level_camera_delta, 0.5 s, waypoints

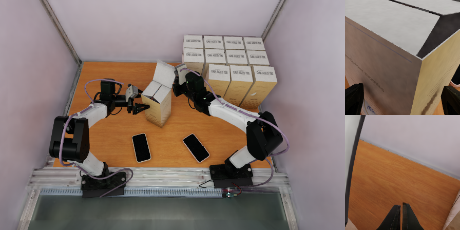R 21 699 587, -51 34 79, 84 -1 55, 3. L -112 753 498, 96 21 17, 19 -4 -98, 69. Camera 945, 2 87 49, 100 -2 0

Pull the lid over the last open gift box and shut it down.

R468430440485502491499 L501493502503501499501
